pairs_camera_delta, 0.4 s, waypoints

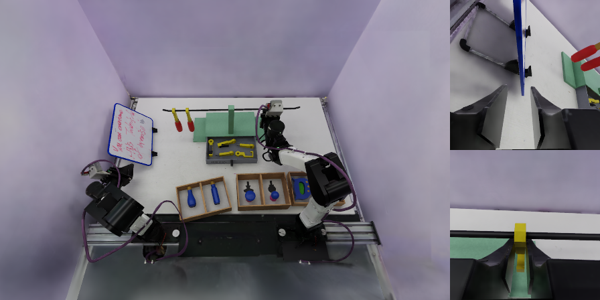R 186 -174 968, -2 -86 51, 100 -2 0, 12. L -430 75 951, -4 -78 62, 75 -44 -50, 30. Camera 950, -1 -52 -86

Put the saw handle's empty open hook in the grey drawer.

R: position x=+139 y=+2 z=-4 rotation rx=-0.4 ry=+9.0 rz=-4.7 grip=-6 | L: position x=+0 y=+0 z=+0 grip=-1
